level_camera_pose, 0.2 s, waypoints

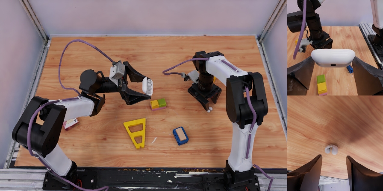R 261 908 482, 9 99 -10, 76 0 65, 48. L -6 708 445, 99 -14 -3, -3 -2 -100, 68. Camera 943, -2 86 50, 100 3 0
R565727371509599490576500565048 L498677361599486497497498400068

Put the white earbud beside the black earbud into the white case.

R565731369508599489577501563048 L498677361599486497497498400028
